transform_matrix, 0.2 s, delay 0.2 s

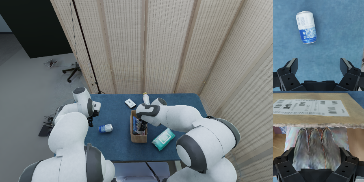R 398 -1 151, -3 44 -90, -100 -2 2, 75. L 380 351 240, 0 0 -100, -100 -2 0, 74. Camera -126 15 1085, 70 1 -72, 2 -100 0
right matrix: 0.012 -1.000 -0.028 0.398 -0.898 -0.023 0.439 -0.001 -0.439 0.020 -0.898 0.151; gripper: 0.075
left matrix: 0.023 -1.000 0.001 0.380 -1.000 -0.023 0.004 0.351 -0.004 -0.001 -1.000 0.240; gripper: 0.074

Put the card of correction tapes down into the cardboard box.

right matrix: 0.014 -1.000 -0.024 0.399 -0.897 -0.023 0.441 0.000 -0.441 0.015 -0.897 0.135; gripper: 0.035
